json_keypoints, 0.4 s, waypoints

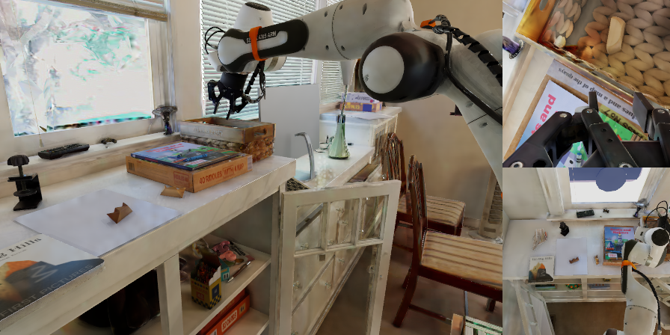R 823 -261 171, 51 -19 -84, -81 -43 -40, 40. Camera 146 558 303, 54 -79 -29, -82 -57 0
{"arm": {"points": [761.3, -237.8, 271.2, 847.5, -248.2, 183.0, 798.7, -274.2, 159.0]}}

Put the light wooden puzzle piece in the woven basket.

{"arm": {"points": [736.2, -164.4, 263.5, 808.9, -174.0, 163.3, 751.9, -196.9, 144.6]}}
